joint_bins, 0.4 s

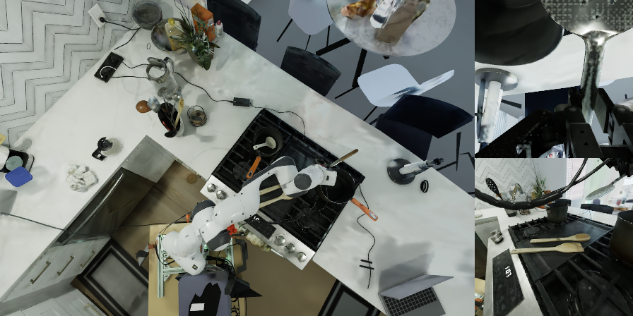R joints -45 28 -25 -78 19 145 -10, 373 -765 277, 27 -61 -74, 90 43 -2, 15. Camera 155 -284 1491, 24 -2 -97, -7 -100 0

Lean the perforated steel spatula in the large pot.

119 145 123 146 127 136 143 1
